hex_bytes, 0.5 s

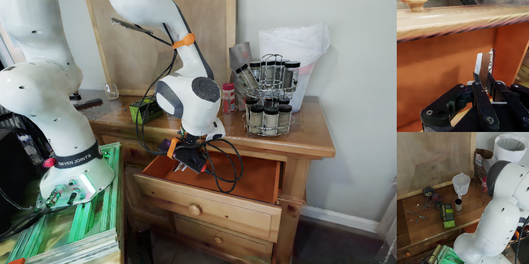R -79 413 574, -26 87 43, -83 -43 37, 15. Camera 347, -4 46 89, 100 9 0

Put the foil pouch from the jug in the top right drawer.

8A4699B2580180A806FFF
